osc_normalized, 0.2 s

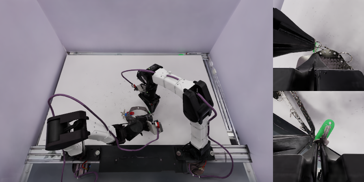R 216 -77 106, -30 11 -95, 60 -75 -28, 2. L 187 -62 98, 62 -72 -31, -69 -33 -64, 1. Camera -110 11 854, 52 0 -86, 0 -100 0

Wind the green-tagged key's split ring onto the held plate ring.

[-0.005, -0.004, -0.004, -0.012, 0.011, 0.000, 1.00, 0.000, 0.000, -0.007, 0.118, -0.124, -0.055, 1.00]
